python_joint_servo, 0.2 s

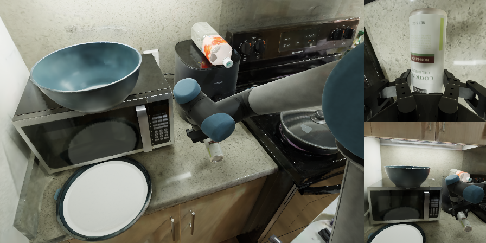R joints -183 -72 114 -135 -114 -159, 537 7 94, 3 -42 -91, 42 83 -37, 50. Camera 124 418 683, 61 -42 -67, -57 -82 0
arm.servo_j([-3.188, -1.252, 1.988, -2.362, -1.996, -2.775])
arm.gripper.move(0.050)

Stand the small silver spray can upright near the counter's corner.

arm.servo_j([-3.072, -1.266, 2.047, -2.242, -2.349, -2.203])
arm.gripper.move(0.010)
